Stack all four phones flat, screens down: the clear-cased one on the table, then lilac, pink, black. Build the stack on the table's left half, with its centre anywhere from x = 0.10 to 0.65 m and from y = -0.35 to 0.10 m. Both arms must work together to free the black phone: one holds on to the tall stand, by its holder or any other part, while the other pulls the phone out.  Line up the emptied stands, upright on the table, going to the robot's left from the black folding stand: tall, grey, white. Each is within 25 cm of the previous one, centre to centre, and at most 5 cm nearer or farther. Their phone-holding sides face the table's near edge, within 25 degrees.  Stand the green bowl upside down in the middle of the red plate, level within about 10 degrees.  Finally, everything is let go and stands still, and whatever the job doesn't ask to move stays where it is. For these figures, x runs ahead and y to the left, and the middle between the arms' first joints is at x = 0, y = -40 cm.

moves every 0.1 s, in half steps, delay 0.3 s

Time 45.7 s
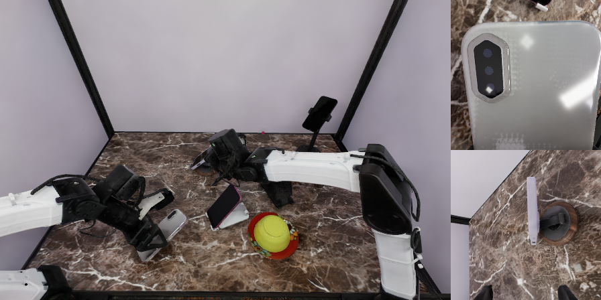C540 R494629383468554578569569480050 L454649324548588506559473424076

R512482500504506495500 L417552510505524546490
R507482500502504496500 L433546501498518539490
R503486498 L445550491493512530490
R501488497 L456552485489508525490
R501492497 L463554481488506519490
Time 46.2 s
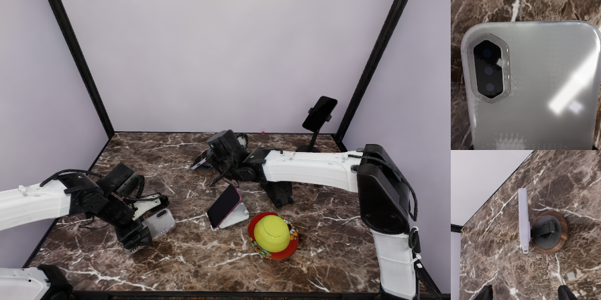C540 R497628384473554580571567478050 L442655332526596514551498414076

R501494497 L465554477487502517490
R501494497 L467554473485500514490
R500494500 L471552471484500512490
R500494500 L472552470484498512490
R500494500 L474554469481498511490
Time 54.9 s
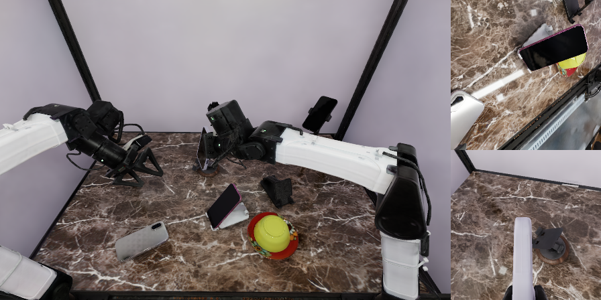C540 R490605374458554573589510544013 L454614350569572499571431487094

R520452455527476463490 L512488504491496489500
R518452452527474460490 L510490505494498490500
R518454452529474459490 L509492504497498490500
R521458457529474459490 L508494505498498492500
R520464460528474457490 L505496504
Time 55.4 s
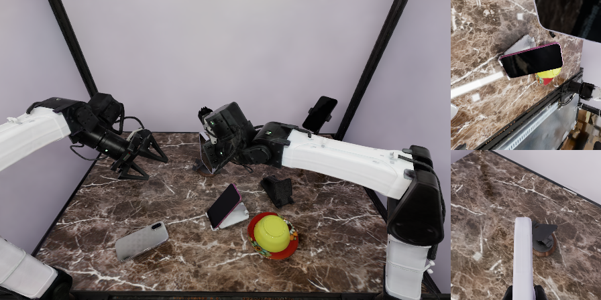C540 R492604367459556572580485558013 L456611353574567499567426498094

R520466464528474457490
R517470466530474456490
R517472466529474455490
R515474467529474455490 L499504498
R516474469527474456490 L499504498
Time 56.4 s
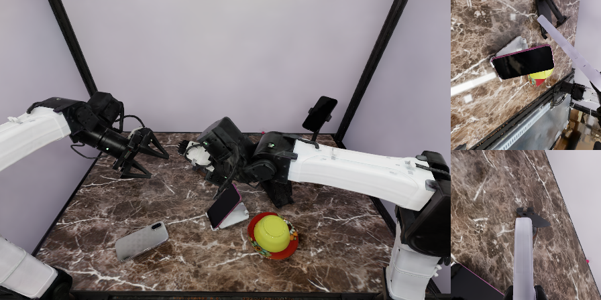C540 R493608353464562570528435571013 L457609353577564499564423499094

R506486480529474455490 L499504498
R503492482529472455490 L499504498
R501498483529472455490 L499504498
R497506483528472453490 L499504498
R491510485528470453490 L499504498
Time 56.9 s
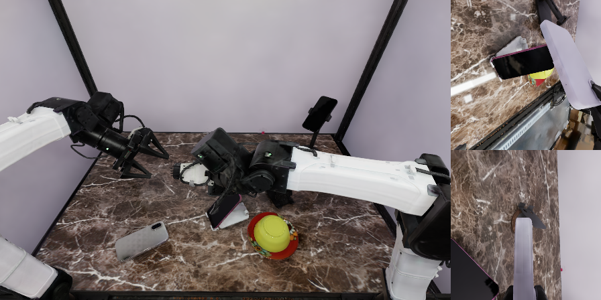C540 R492609349465562571499425566013 L457609353577564499564423499094

R485512486529470455490
R480520486529470455490
R475524489528470457490
R473520493527472463490
R473510498525476471490
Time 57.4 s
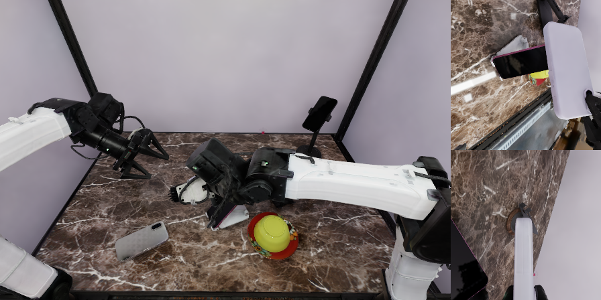C540 R490612345466562571466422552013 L457610353577564499564423499094

R476504498523482479490
R477500500520486483490
R478500499520488486490
R477502500518488487490
R477500500519488489490
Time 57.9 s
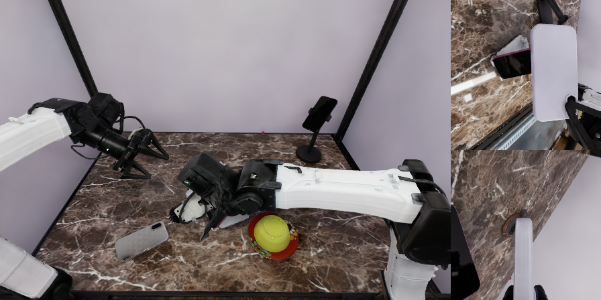C540 R487616343465562570444426537013 L457610353577564499564423499094

R481498500516492492490
R485496502513496494490
R489494502511500498490
R491492505510502501490
R491490505508504502490
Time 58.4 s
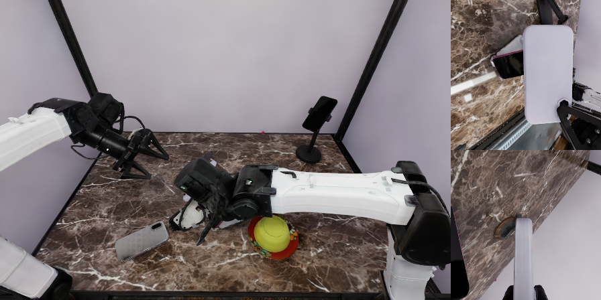C540 R484618342464561570435429527013 L457610353577564499564423499094

R493490504508504502490
R493490504507504503490
R495490503505504501490
R497488502
R497488502
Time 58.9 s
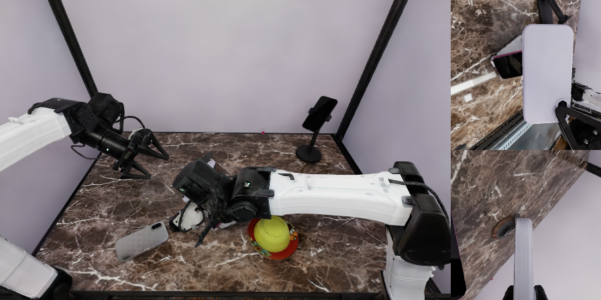C540 R484618342464560572434429526013 L457610353577564499564423499094

R497486502
R497486502
R500490500
hold
hold
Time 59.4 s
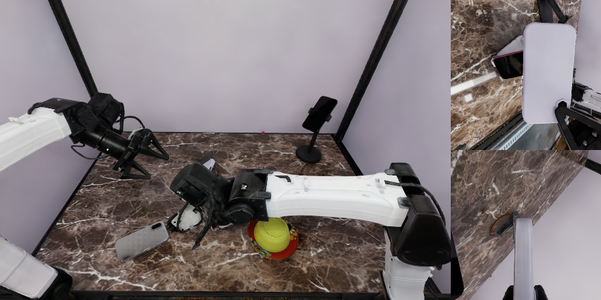C540 R483617343465558574435428525013 L457610353577564499564423499094

hold
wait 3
R490508495505490492490
R479512492509482488490
R470516490511476484490
R466518490512474486490
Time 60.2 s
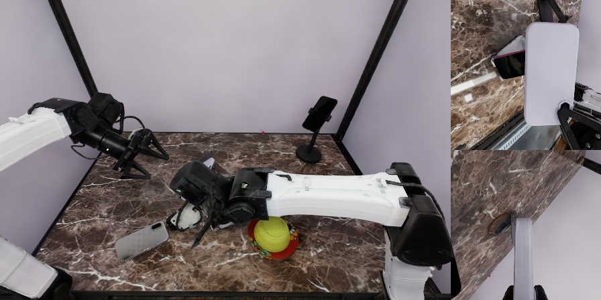C540 R483617342465558574434429524013 L457610353577564499564423499094

R467522492513476487490
R467522492512478488490
R469526491510478489490
R470532490507478489490
R470532490507478489490
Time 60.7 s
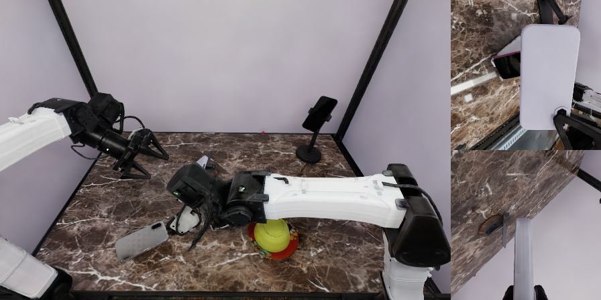C540 R479616342461555574427432511013 L457610353577564499564423499094

R478532490504482491490
R482530490503486493490
R487530489500490496490
R488530491498492497490
R489528493498492497490
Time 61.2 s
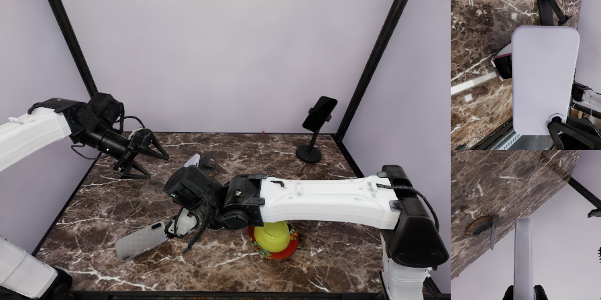C540 R477617341458553574424435504013 L457610353577564499564423499094

R490528495498492497490
R491524494499494498490
R494518494
R496506498
R497498499
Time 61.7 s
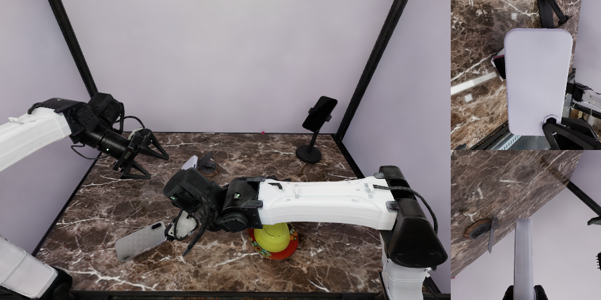C540 R476620340457554572423437502013 L457610353577564499564423499094

R498494501
R500496500
hold
hold
hold
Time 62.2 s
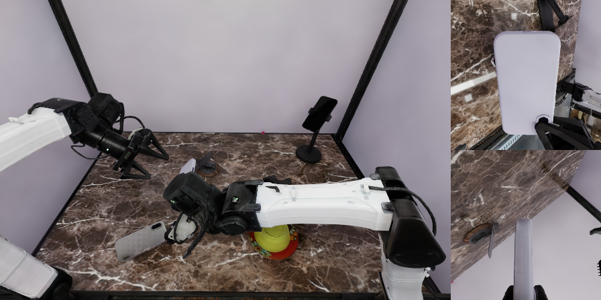C540 R475621340456554572423436501013 L457610353577564499564423499094

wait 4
L523518500
L545538501
L551544504
L557540505
L550530517508498498500
L545530517508496498500
L538524517506496499500
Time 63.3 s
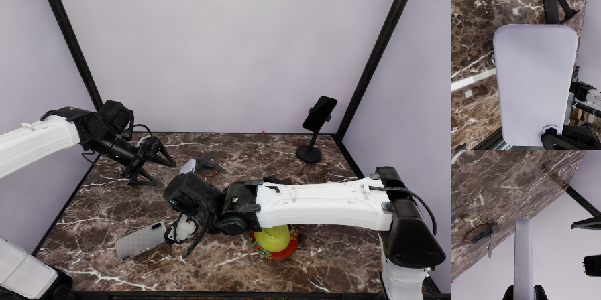C540 R475621340456554572423436501013 L463616351576565497565424500094

L534522517506496499500
L529518517
L525520515
L523520512
L522522510
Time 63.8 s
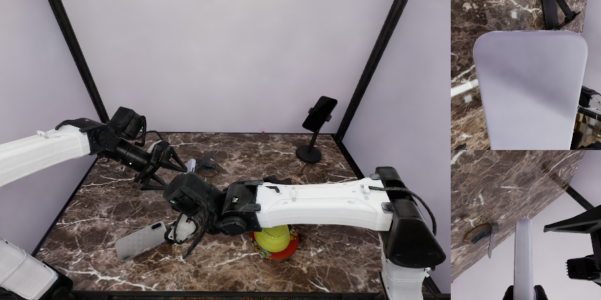C540 R475621340456554572423436501013 L469621352577564499564423498094

L521522508
L521522508
L517518509
R501496502 L512514509
L510510508
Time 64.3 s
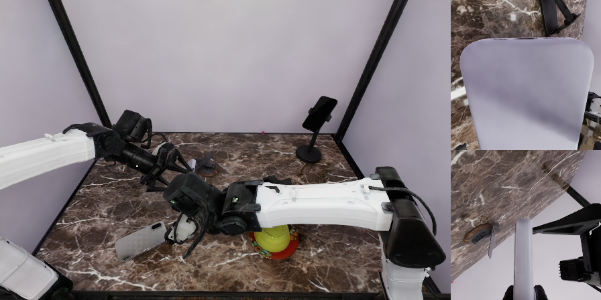C540 R475621340456554572423437501013 L472623352577564500564423498094

L509510506
L508510505
R501496502 L504506502
hold
hold
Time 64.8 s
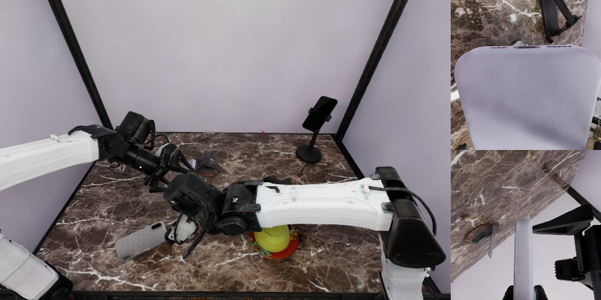C540 R475621340456554572423437501013 L474625353577564500564423498094

hold
L500500500500500500460
L500500500500500500460
L500500500500500500460
L499498498499502498460
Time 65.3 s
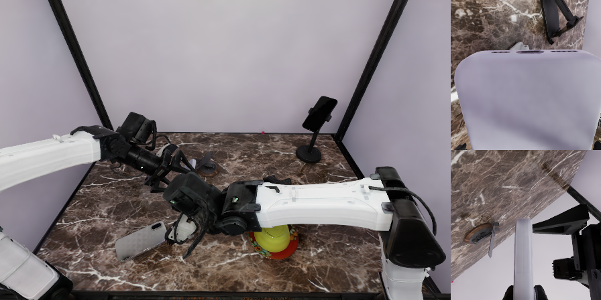C540 R475621340456554572423437501013 L474625354577564501564423498080

L499498498499502498460
L499498498499502498460
hold
hold
hold
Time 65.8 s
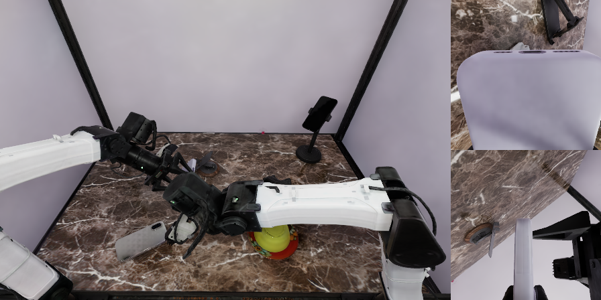C540 R475621340457554572422437501013 L474625354577564500564423498075

hold
L502500496
L502498496
L502498496
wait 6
R498498501500500500540
R498498501500500500540
R500498500498500501540
R502506499499498498509 L501490506
R502512496498498497505 L502488508506498499490
R502512496 L503488510506498499490
R504512495 L502488508506498499490
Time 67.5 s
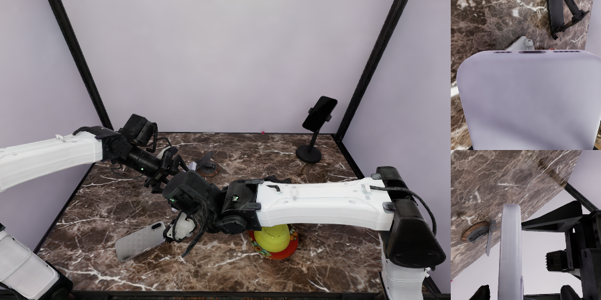C540 R475619340456553573424435501059 L474626352576565497565424500075

R505512497 L502488511506496499490
R502512496 L502488511506498499490
R502512496 L502490508505498497490
R523500479495500496500 L501490509
R543484462493500497500 L501490506
R549476457491502496500 L501492502
R562474467484506500509 L488510488509510511490
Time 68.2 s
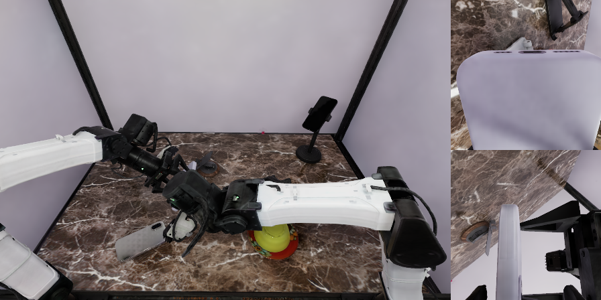C540 R475619340456553573424435501059 L474626353577564498564423499075

R576486487477512500509 L476528475517520520490
R564512498479512496506 L474530476515518521490
R571532513471514494510 L464540468517524527490
R575544527465518496510 L459546459516528530490
R569548526465516496506 L459548459513526529490
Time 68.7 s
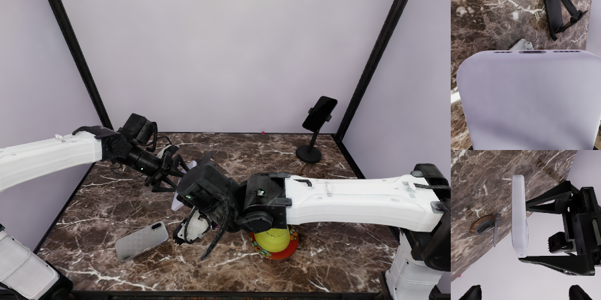C540 R486611335456556570426433506067 L473627352574567499567426491075

R574544523458518497510 L450552453515530536490
R572540515455516499509 L441558449517534539490
R574544511447516502514 L430566442518540545490
R574546511444518501509 L423572439517542551490
R565546503440516501506 L421574438515544552490
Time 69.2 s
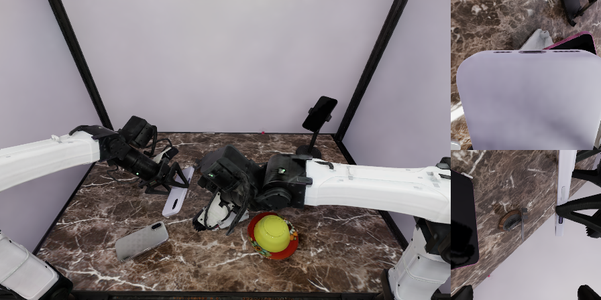C540 R498613341461567563428435526086 L468630349565576498573437473075

R552546494438514502500 L419574439516544553490
R541540491439514504500 L415574441513546553490
R530526491439514507500 L413572445513546553490
R517522494440514508500 L413572449513546553490
R510530494437514508500 L413572449511546554490
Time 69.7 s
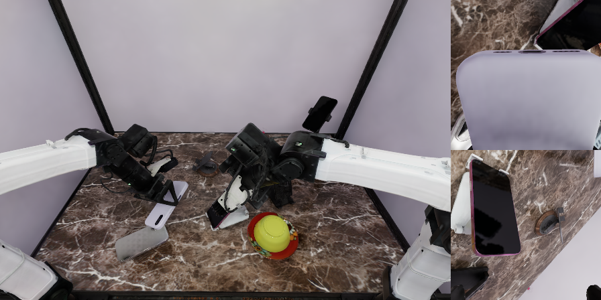C540 R511619346466583545435445552094 L459637342546589498575459448075

R506542494435514504500 L413570449511548554490
R503548493434514503500 L414568451510548555490
R499544498433516505500 L416568457508546551490
R497540499436516506500 L421568461507544550490
R498534492448512503500 L432554469501532541490
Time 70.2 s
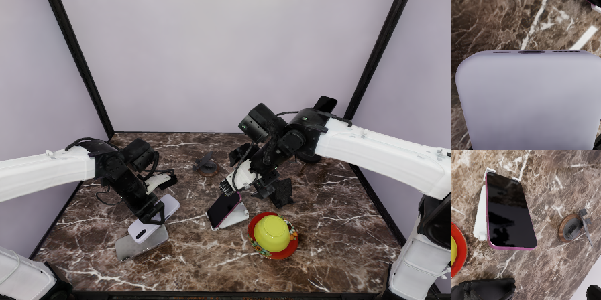C540 R514619350462590523445458572094 L450646336525597500565483426075

R497534490453512503500 L443552476501524532490
R496532489454512502500 L454550481499518526490
R492530495455512504500 L455554480498514524490
R496530500461512500500 L460548480496512524490
R498532497462510499500 L464544482496508521490
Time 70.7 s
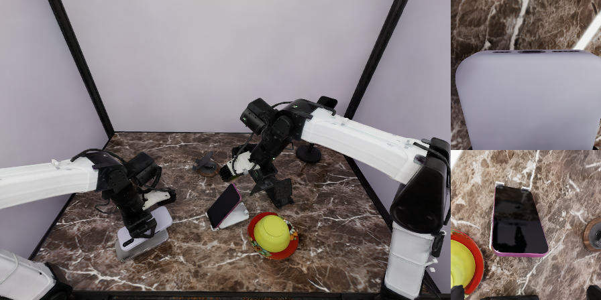C540 R514622352459591504453475585094 L444654333511599503552496415075

R497530495464510498500 L465544481494506520490
R496530498465510500500 L463548478494506520490
R497532499464512498500 L464550475491506520490
R498534501462512499500 L465550477491504520490
R497528495468508498500 L465544477489504521490
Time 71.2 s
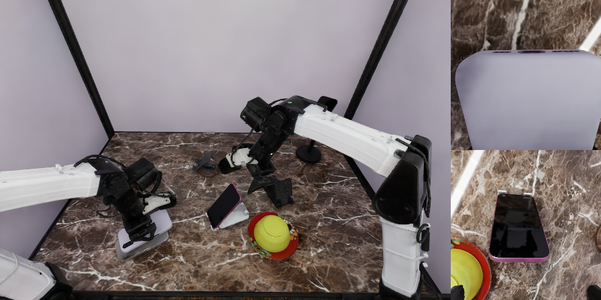C540 R514623355457590496459484590094 L443656334511599505550499414075

R498524489474506499500 L465540477489504521490
R498520485477504497500 L464534475489504521490
R498518485480502498500 L463532473489504521490
R499518487482502497500 L463532473489504521490
R497520488483502499500 L463532473489504521490
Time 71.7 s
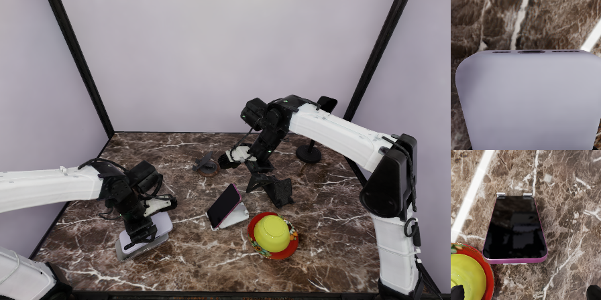C540 R514625357456589491463491592094 L444659334511599505550499413075

R499518491485502498500 L466528474491504520490
R500514493489502497500 L474518481492502514490
R501506497495500499500 L484506489496502509490
L491502494
R500496500 L495500496
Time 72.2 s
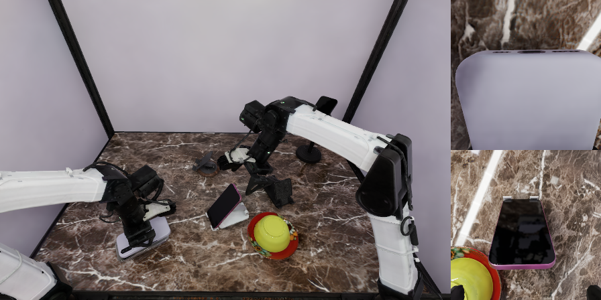C540 R514628355457589484463499593094 L441662332505600502549499413075

hold
hold
hold
hold
hold
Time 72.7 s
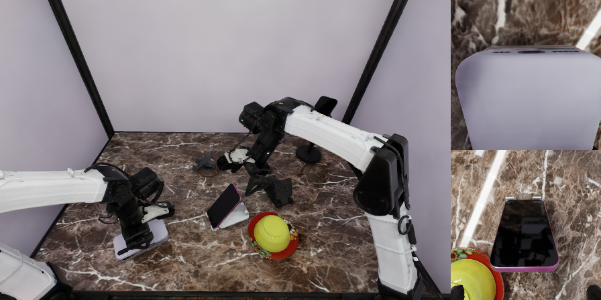C540 R514628355457589484463499593094 L439663331502600501548500412075

R488526496 L501500502499500498521
R475552489499500503500 L501500502499500498521
R472554489 L501500502500500500520
R462556488
R449548489505498509500
R447554485505496509500 L501470502
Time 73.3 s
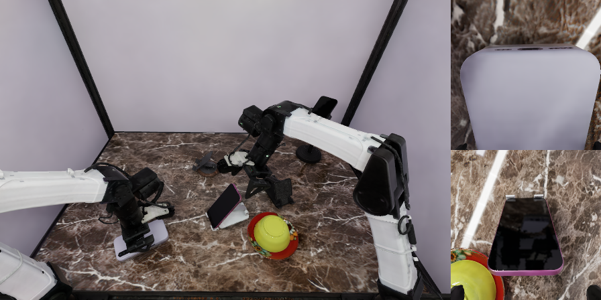C540 R514635354459589481464503593094 L439663331502600501548500412094

R451556485505498509500 L501438502
R460544492504498507500 L502434503
R470532497503500505500 L502420503
R478516502503500505500 L495422496
R483514499 L494424494
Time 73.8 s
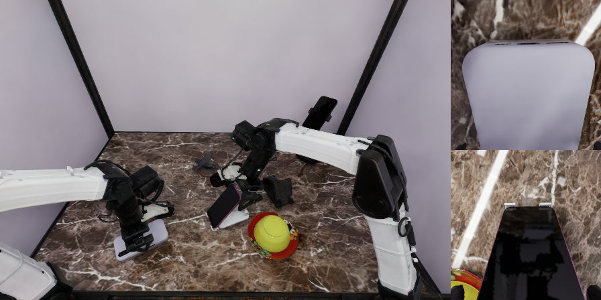C540 R508643351457588482463501593094 L440658332501600500548499412094

R488516496 L494442494
R489516493 L493452492
R489516493 L493458492
R490514492 L495456496
R492512495 L500456500
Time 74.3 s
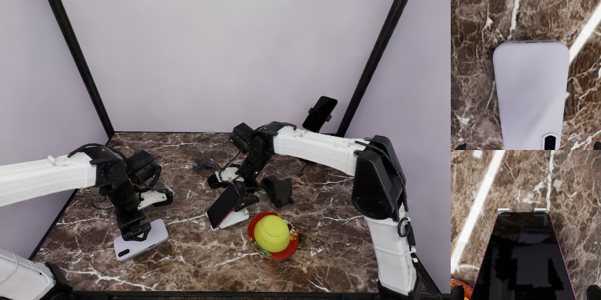C540 R507643352455588484463498593094 L439648331501600500548499412094

R496508498 L499460498
R500504500 L499462498
L500464500
L500464500504498495500
L500468500504498495500
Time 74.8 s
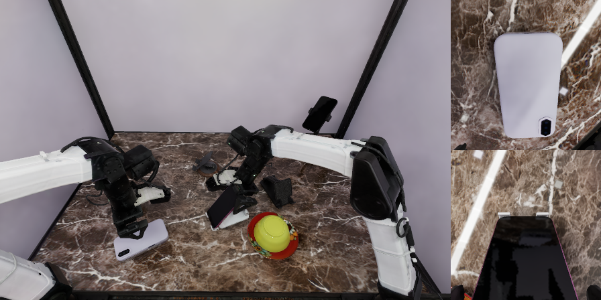C540 R505645351455588483463499593094 L439642331500600499548499412094

L500474500504498495500
L501478502505498497500
L502482503505498497500
L502482503504498495500
L503484505506498494500
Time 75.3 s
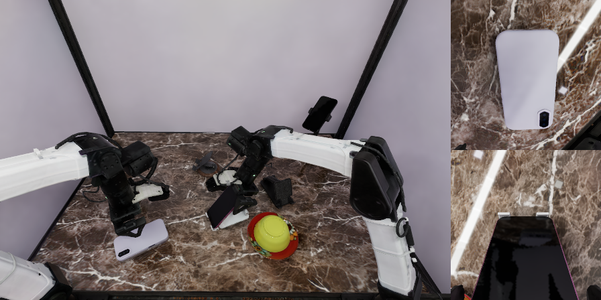C540 R505645351455588483463499593094 L438640330500600498548499412094

L503484505506498494500
L505484504505500497500
L504490502
L501496502
hold
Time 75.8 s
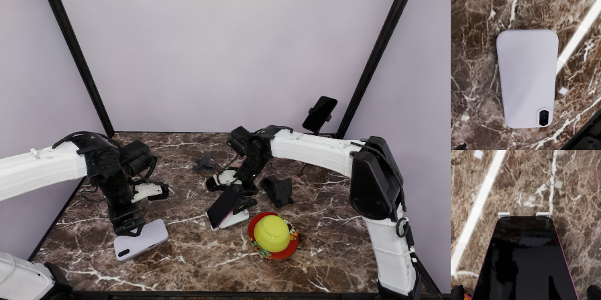C540 R505645351455588483463499593094 L439638331502600500548499412094

hold
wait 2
R500498500500500500460
R500498500500500500460
R500498500500500500460
R500498500500500500460
